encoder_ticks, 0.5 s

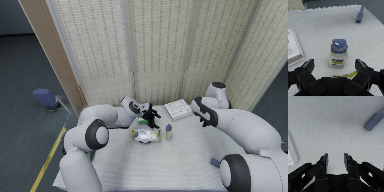R joints -4 -4 -2 -128 0 124 30, 509 -312 266, 0 0 -100, -99 -14 0, 34. L joints 28 40 -45 -108 -35 131 72, 586 -30 161, -14 -78 -61, -98 19 -1, 85. Camera -69 48 1106, 70 3 -71, 1 -100 -3
2000,2000,2021,592,2045,3455,2391,34,2372,2498,1534,821,1647,3540,2864,85

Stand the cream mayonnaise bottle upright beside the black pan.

2000,2000,2021,592,2045,3455,2391,34,2397,2447,1525,806,1646,3498,2849,85
